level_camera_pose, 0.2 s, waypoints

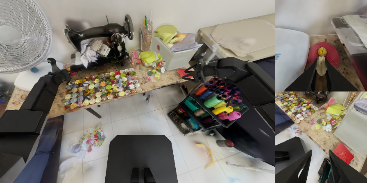R 264 400 339, -64 69 35, 48 0 87, 48. L -479 480 426, -16 55 82, 98 -1 19, 19. Base. Camera 500, 0 87 50, 100 0 0
R566600335436569535548500587048 L380620357484555582598499519019 B500500500

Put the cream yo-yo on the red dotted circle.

R566600335436569535548500588049 L380620357484555582598499519009
